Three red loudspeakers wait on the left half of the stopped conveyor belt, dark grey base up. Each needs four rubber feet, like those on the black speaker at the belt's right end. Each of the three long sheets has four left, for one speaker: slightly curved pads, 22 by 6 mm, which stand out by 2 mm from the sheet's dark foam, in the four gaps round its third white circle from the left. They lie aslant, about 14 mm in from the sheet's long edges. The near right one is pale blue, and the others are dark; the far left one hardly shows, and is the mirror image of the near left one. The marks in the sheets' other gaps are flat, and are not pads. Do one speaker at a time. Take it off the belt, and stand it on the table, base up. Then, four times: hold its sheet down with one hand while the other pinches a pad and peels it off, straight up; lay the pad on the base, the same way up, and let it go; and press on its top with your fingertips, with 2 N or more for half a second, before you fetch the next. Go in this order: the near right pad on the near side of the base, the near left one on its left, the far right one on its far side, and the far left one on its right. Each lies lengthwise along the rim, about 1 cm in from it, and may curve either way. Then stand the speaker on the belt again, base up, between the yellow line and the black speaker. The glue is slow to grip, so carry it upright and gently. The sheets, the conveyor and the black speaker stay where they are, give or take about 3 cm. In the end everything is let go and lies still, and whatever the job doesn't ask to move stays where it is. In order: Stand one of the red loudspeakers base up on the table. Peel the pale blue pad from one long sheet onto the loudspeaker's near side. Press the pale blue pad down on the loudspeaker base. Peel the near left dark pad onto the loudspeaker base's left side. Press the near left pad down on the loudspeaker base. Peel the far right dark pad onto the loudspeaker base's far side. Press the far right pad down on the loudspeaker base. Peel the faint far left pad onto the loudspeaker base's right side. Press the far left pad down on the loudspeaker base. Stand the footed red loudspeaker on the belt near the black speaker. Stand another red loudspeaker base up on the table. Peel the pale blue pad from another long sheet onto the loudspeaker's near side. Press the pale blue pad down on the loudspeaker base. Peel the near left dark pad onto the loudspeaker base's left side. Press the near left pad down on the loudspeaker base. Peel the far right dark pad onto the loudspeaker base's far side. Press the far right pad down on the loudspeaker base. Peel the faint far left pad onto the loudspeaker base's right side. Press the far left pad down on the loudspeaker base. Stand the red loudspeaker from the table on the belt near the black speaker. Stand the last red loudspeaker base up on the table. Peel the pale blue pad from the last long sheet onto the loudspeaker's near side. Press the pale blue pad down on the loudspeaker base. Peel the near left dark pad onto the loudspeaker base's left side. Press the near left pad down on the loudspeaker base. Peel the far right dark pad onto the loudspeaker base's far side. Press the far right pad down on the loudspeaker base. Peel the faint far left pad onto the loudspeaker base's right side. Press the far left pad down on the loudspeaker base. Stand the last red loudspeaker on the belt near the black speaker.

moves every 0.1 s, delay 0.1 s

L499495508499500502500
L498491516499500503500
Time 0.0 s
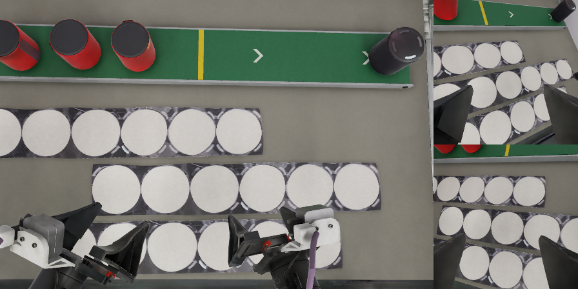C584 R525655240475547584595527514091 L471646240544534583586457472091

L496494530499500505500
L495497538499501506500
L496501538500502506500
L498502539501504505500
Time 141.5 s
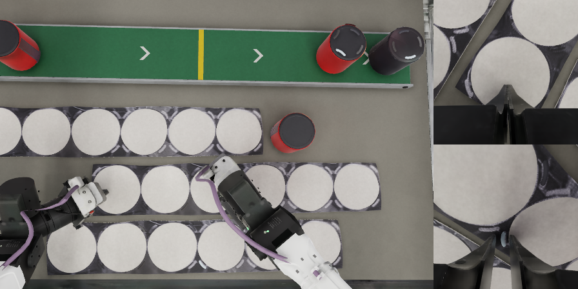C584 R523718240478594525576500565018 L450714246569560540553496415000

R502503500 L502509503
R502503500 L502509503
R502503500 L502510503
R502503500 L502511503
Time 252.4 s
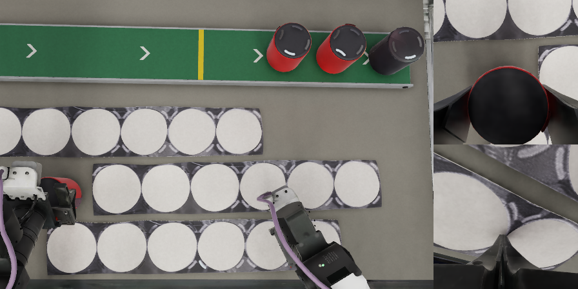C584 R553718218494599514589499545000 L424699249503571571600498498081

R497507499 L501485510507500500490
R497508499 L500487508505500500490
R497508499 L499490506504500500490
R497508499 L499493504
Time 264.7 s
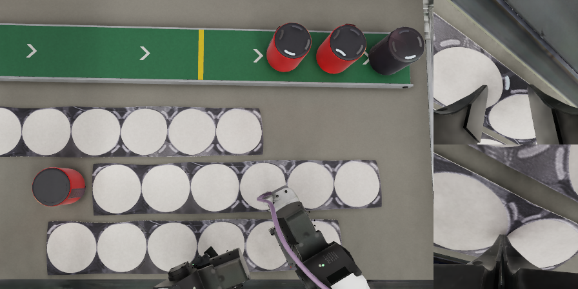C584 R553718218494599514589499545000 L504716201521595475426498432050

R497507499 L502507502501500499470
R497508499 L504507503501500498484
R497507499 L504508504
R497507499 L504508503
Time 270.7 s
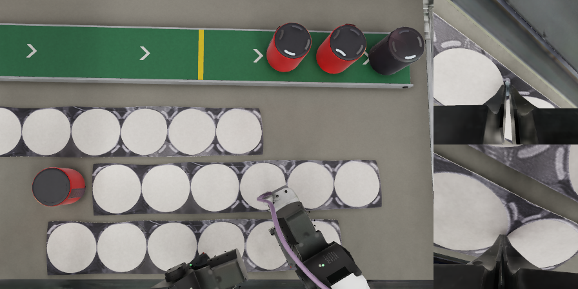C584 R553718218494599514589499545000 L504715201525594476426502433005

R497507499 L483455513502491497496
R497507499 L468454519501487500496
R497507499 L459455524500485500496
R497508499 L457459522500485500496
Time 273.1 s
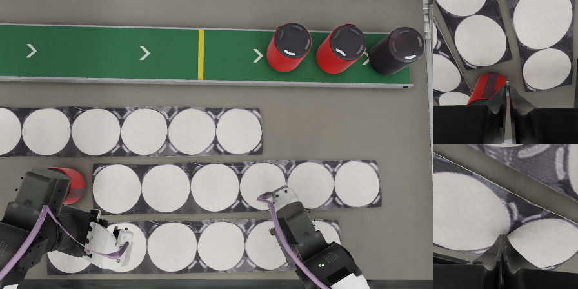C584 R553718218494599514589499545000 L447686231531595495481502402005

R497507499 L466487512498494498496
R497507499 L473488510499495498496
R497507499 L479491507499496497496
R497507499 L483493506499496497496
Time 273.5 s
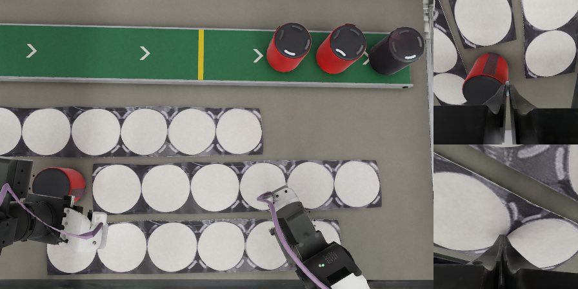C584 R553718218494599514589499545000 L436685236531595497490500401005

R497507499 L482494507499495497496
R497507499 L484494507500495498496
R497508499 L491493505500497498496
R497507499 L495495503501498498496
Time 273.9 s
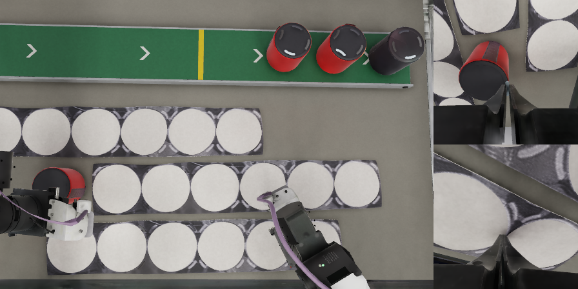C584 R553718218494599514589499545000 L430687238531595497497498400005

R497508499 L497497503501498498496
R497507499 L498499503501498498496
R497507499 L499501503501497498496
R497508499 L499504502500497498496
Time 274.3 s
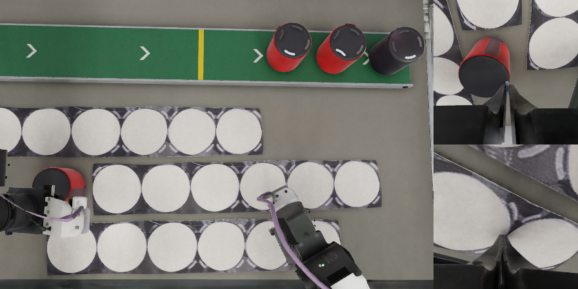C584 R553718218494599514589499545000 L429687239531595498499498400005

R497507499 L499506501500496498496
R497507499 L499504501500497498496
R497507499 L500501500500497498496
R497507499 L501498501500498498496
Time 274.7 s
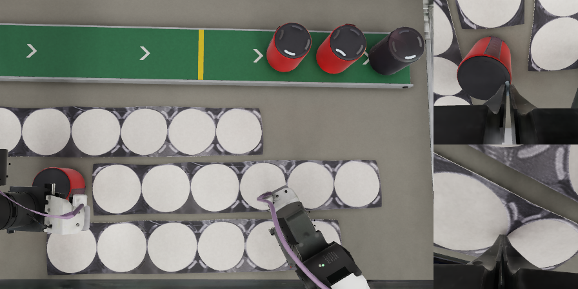C584 R553718218494599514589499545000 L428690239531595499500499400005

R497507499 L501497500499498498496
R497507499 L501497499499498498496
R497508499 L501497499499498498496
R497507499 L502496499
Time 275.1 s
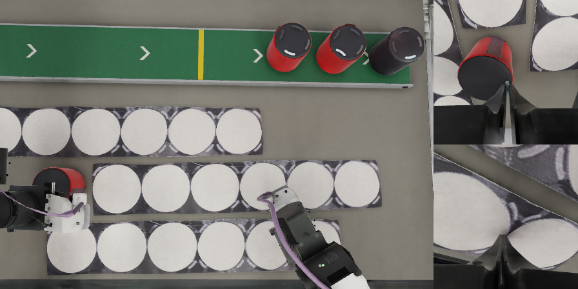C584 R553718218494599514589499545000 L428690239531595499501499400005

R497507499 L502496499
R497508499 L502496499
R497507499 L501496499
R497507499 L501496499
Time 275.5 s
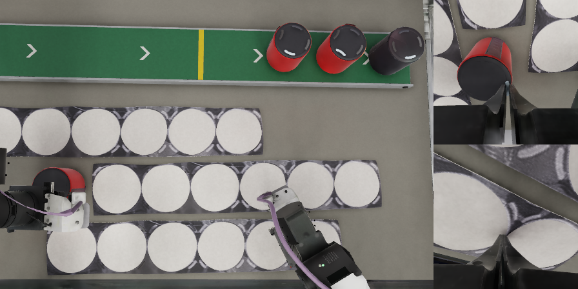C584 R553718218494599514589499545000 L428690239532595499502498400005

R497507499 L500497500
R497507499 L500498500
R497507499
R497507499
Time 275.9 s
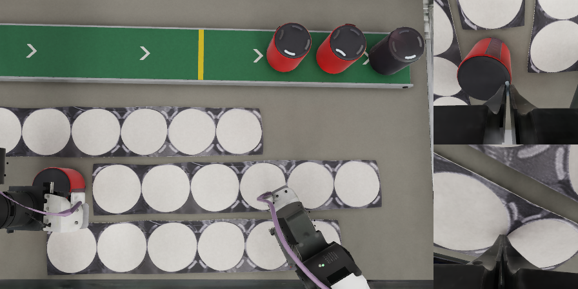C584 R553718218494599514589499545000 L428689239533595499502498400005

R497507499
R497507499 L500502504
R497507499 L500504507502500500496
R497507499 L500506509
R497507499 L500507510
R497507499 L500509508
R497507499 L500511506
R497508499 L500511504
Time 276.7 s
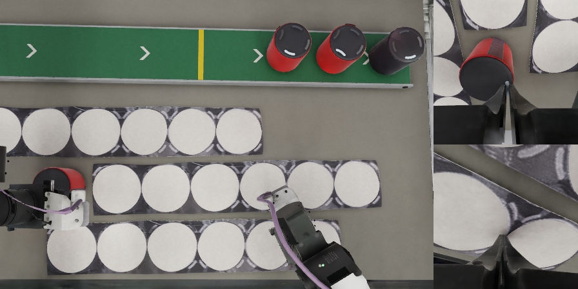C584 R553718218494599514589499545000 L428690240533595499502498400005

R497507499 L500513502
R497507499 L500513500499500500496
R497507499 L500512499
R497507499 L500510500
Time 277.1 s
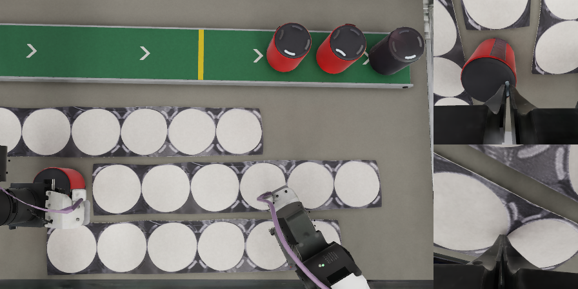C584 R553718218494599514589499545000 L428691241533595500502499400005

R497507499 L500510500
R497507499 L500510499
R497507499 L500510499
R497508499 L500509499
R497507499 L500505501
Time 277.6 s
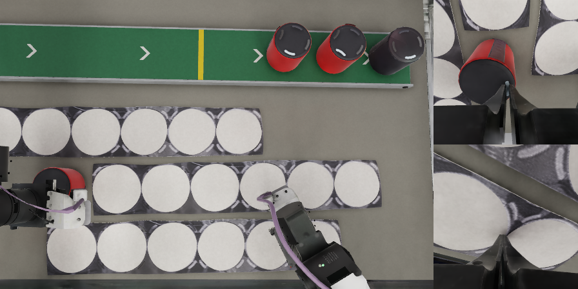C584 R553718218494599514589499545000 L428692240533595499502499400005

R497507499 L500502501
R497507499
R497507499
R497507499
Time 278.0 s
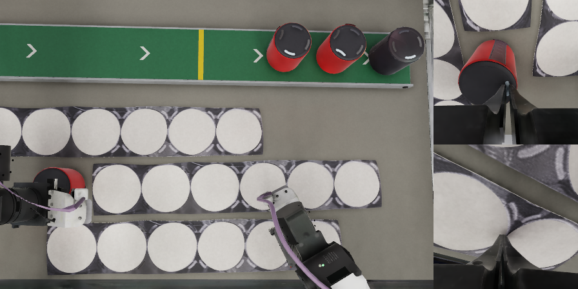C584 R553718218494599514589499545000 L428693241533595500502499400005

R497507499
R497507499 L500500499499500500514
R497507499 L500500499499500500511
R497507499 L500500499499500500509
R497507499
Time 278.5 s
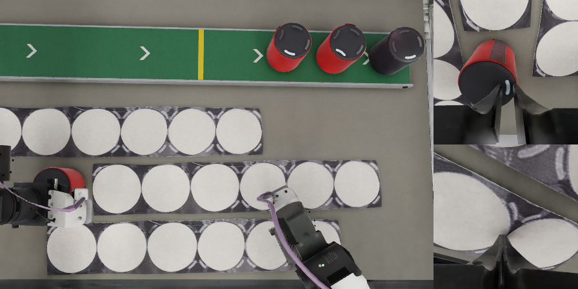C584 R553718218494599514589499545000 L428693241533595500502499400016

R497507499
R497507499
R497507499 L500493500503500500500
R497507499 L500486500506500500500
R497507499 L500485499506500500500
R497507499 L500485498507500500500
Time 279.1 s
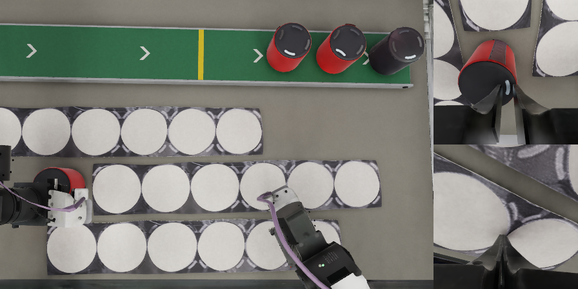C584 R553718218494599514589499545000 L428693241533595500502500400015

R497507499 L500491495504500500500
R497507499 L500496492
R497507499 L500499492
R497507499 L500499494
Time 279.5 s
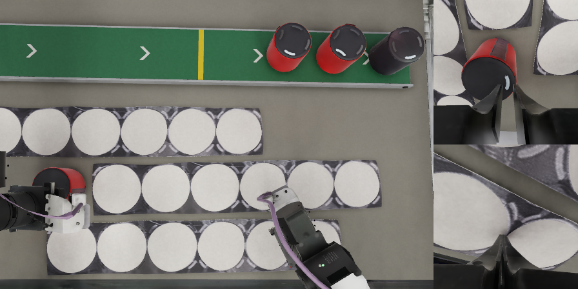C584 R553718218494599514589499545000 L428691240533594504502503400015

R497507499 L500497497
R497507499 L500497498
R497507499 L500497498
R497507499 L500497498
R497507499 L500497498
R497507499 L500498499
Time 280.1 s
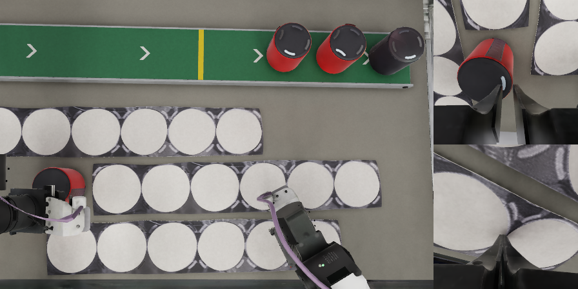C584 R553718218494599514589499545000 L428691239533594504502503400015

R497508499
R497507499
R497507499
R497507499 L500504500497500500494
R497507499 L500507500496500500494
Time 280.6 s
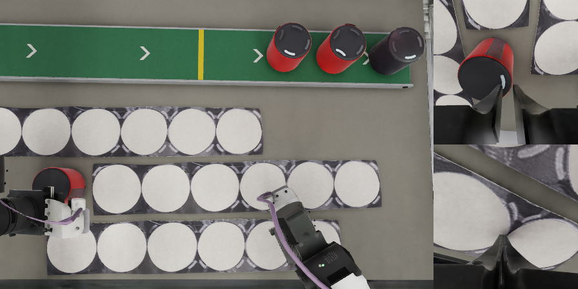C584 R553718218494599514589499545000 L428690239533594505502504400014

R497507499 L500510500495500500500
R497507499 L500509500495500500500
R497508499 L500509500495500500500
R497507499 L500510500495500500500
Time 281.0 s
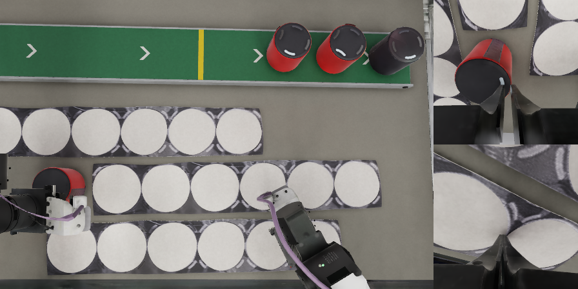C584 R553718218494599514589499545000 L428692239533595502502501400009

R497507499 L500510500494500500500
R497507499 L500508500495500500500
R497507499 L500506500497500500500
R497507499 L500504500
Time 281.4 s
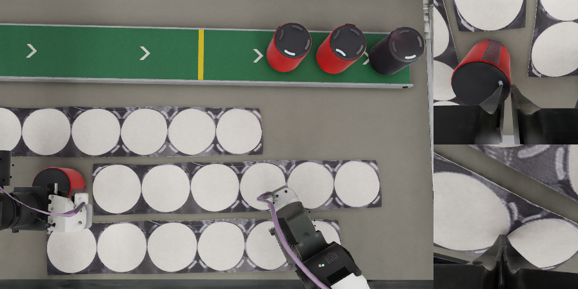C584 R553718218494599514589499545000 L428694239533595499502498400009

R497507499 L500505500
R497507499 L500505500
R497507499 L500505500
R497507499 L500504500
R497507499 L500504500
R497507499 L500504500
R497507499 L500504500
R497507499 L500504500
R497507499 L500504500
R497508499 L500504500
R497507499 L500504500
R497507499 L500491500504500500500
R497507499 L500478501510500501500
R497508499 L500470500514500501500
R497507499 L500463500517500501500
R497507499 L506469495512497501500
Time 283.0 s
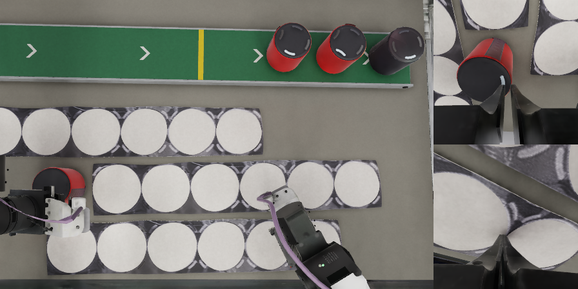C584 R553718218494599514589499545000 L428689239533594506503506400009

R497507499 L511477491506494500500
R497507499 L522490483501490500500
R497508499 L530499477498486500500
R497507499 L526503478498486501500
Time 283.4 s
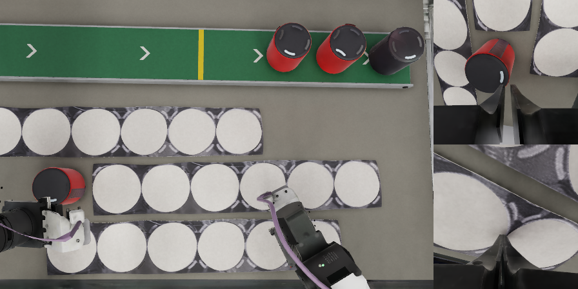C584 R553718218494599514589499545000 L432684235533593513508511401009

R497507499 L523507481499483502500
R497507499 L523510486501480502500
R497507499 L525513486501479502500
R497507499 L529514486502478502500
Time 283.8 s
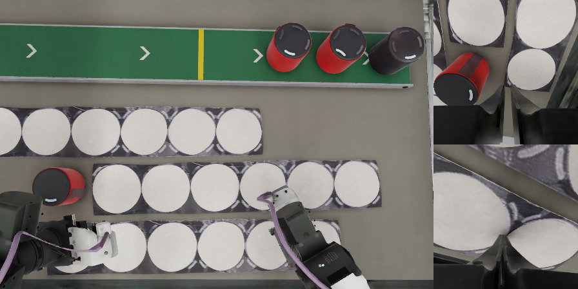C584 R553718218494599514589499545000 L442687225532594510518504402009

R497507499 L528514489504476501500
R497508499 L528515490504476500500
R497507499 L529516491505475499500
R497507499 L530515493505475499500
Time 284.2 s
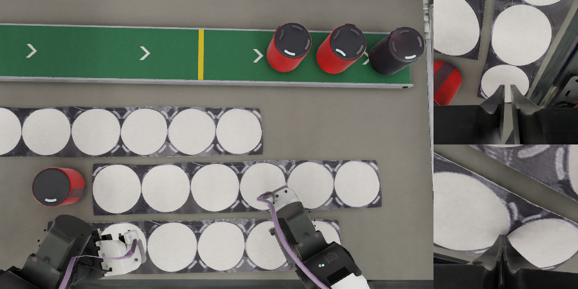C584 R553718218494599514589499545000 L451694216527596510533500405009

R497507499 L532516493506475498500
R497507499 L532517494506475497500
R497507499 L533520494506474496500
R497507499 L532520496506475496500
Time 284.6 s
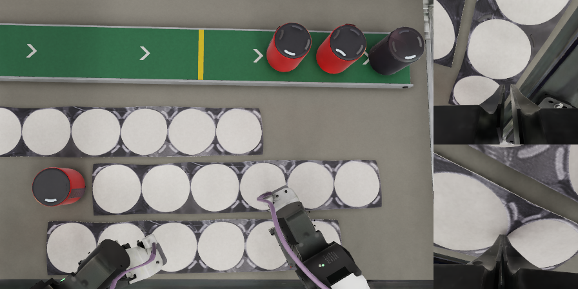C584 R553718218494599514589499545000 L459701209524596512548499412009

R497507499 L530519500506476496500
R497508499 L526515504507477495500
R497507499 L523512507507479494500
R497507499 L520509507507482494500
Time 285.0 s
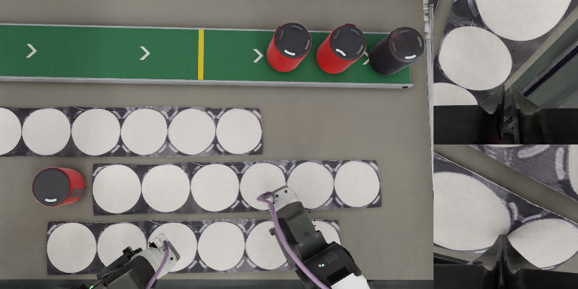C584 R553718218494599514589499545000 L465708204521597514563498423009

R497507499 L517505509507487495500
R497507499 L514504511508490496500
R497507499 L511504512508493496500
R497507499 L509506511508495497500
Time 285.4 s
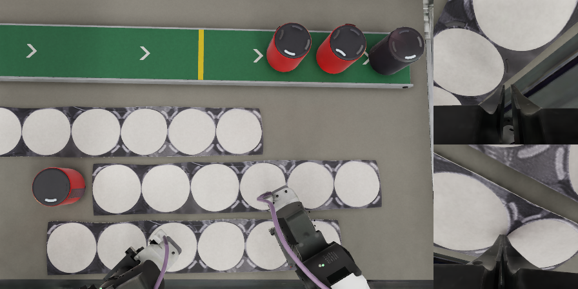C584 R553718218494599514589499545000 L467712203521596516572496431009

R497507499 L508506511507496497500
R497507499 L509506511507496497500
R497507499 L510506511507496497500
R497507499 L509503511508497497500
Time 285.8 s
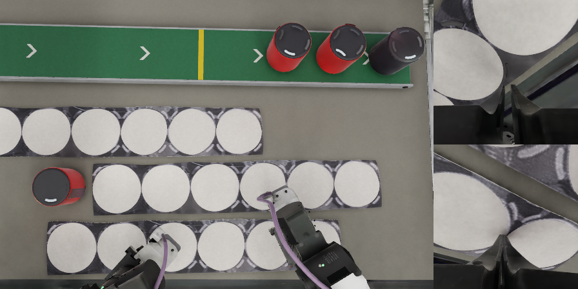C584 R553718218494599514589499545000 L467715203520596517575496434009

R497507499 L509500512508498497500
R497507499 L509497512508499497500
R497508499 L508496512508499498500
R497507499 L507496511508499498500
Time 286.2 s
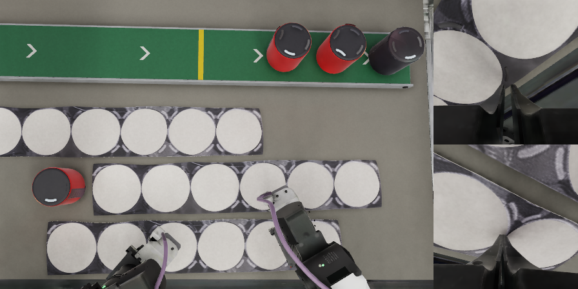C584 R553718218494599514589499545000 L468716203521596517576495435009

R497507499 L507496511507499498500
R497507499 L506497510506500498500
R497507499 L505497508505500499500
R497507499 L503498505503500499500
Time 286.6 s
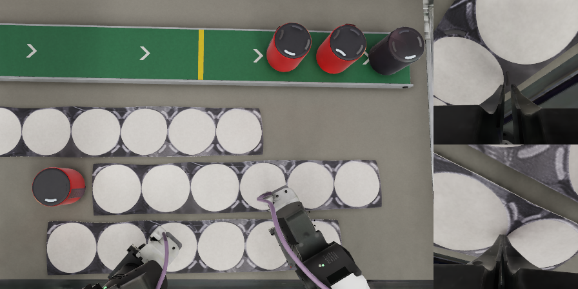C584 R553718218494599514589499545000 L469715205522595522576498435009

R497508499 L502498502
R497507499
R497507499
R497507499
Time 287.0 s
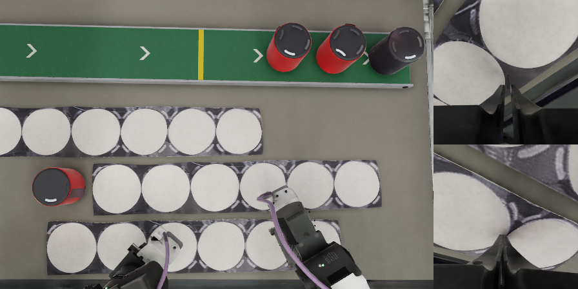C584 R553718218494599514589499545000 L469715206522595524576499435009

R497507499 L502502500500500499509
R497507499 L504504501500500499509
R497507499 L504504501500500499507
R497508499 L502507500
R497508499 L500509499
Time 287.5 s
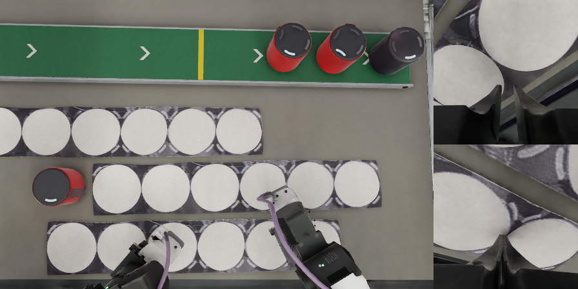C584 R553718218494599514589499545000 L470715206523594525576498435017

R497507499 L498511497
R497507499 L496512496
R497507499 L496510496
R497508499 L497507497
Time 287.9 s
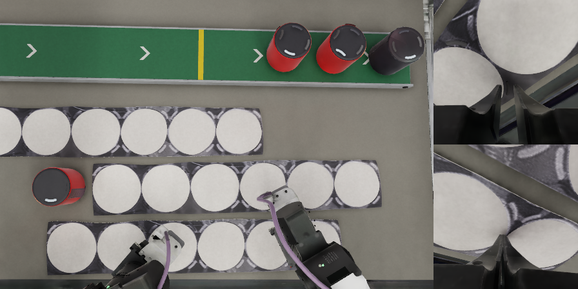C584 R553718218494599514589499545000 L470717206523594525576498435017

R497507499 L498505498
R497507499 L498505497
R497507499 L497505497
R497507499 L497505497
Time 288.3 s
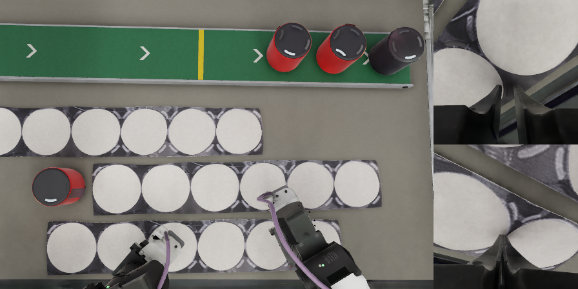C584 R553718218494599514589499545000 L471718206524594525576498435017

R497507499 L497504497
R497507499 L498503498
R497508499
R497507499
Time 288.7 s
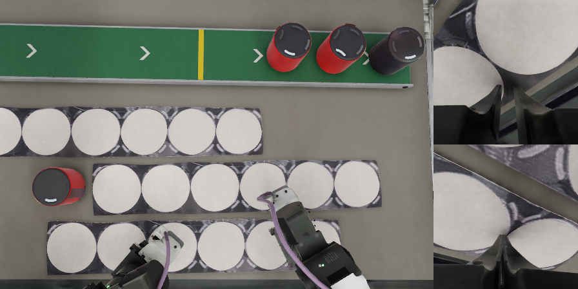C584 R553718218494599514589499545000 L470718206523594524576498435017

R497507499 L500502499499500501482
R497507499 L500503499499500501482
R497507499 L498503500500500501490
R497507499 L499503499
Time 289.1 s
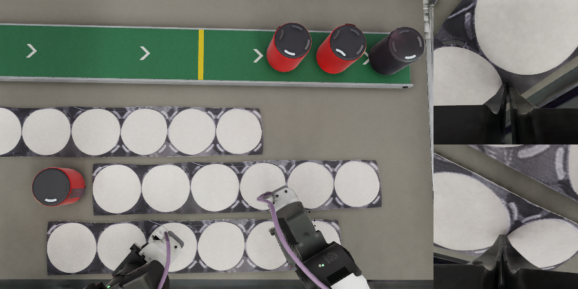C584 R553718218494599514589499545000 L470719206523594524576498435005

R497507499 L499502500
R497508499 L499502500
R497507499 L502495501501500498496
R497507499 L505488503503500494496
R497507499 L508481505505500491496
R497507499 L511474507507500488496
R497507499 L508469509506498490496
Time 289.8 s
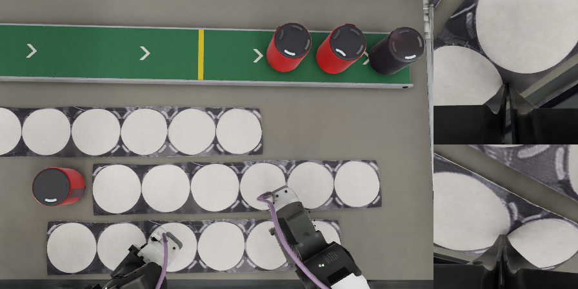C584 R553718218494599514589499545000 L470717206526593526576497435005

R497508499 L505466510504496493496
R497508499 L490462517501492497496
R497508499 L478457524500489500496
R497508499 L467459529499486501496
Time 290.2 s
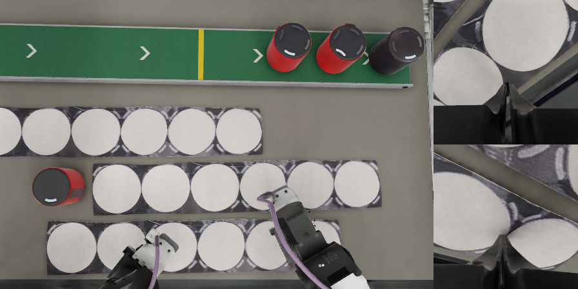C584 R553718218494599514589499545000 L471709209531590531579494439005

R497508499 L463465526498489502496
R497507499 L463471521497492503496
R497507499 L464474520497494503496
R497508499 L466473521498494502496
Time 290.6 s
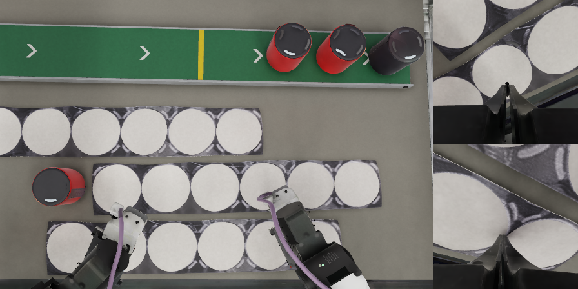C584 R553718218494599514589499545000 L460700219523591535589495454005

R497508499 L467472522498495501496
R497508499 L467473523498495501496
R497508499 L467475523497495501496
R497508499 L468477522497495501496
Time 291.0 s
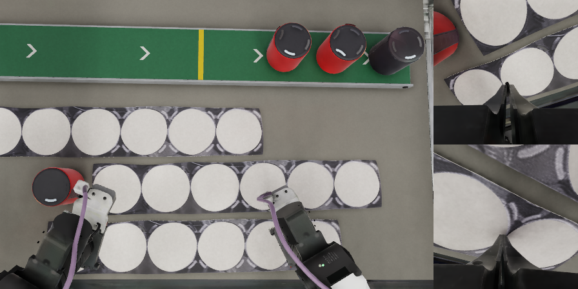C584 R553718218494599514589499545000 L449694228517592537594496466005

R497508499 L467479523497495501496
R497508499 L467479524498495501496
R497508499 L467479524498495500496
R497507499 L467480525499494500496
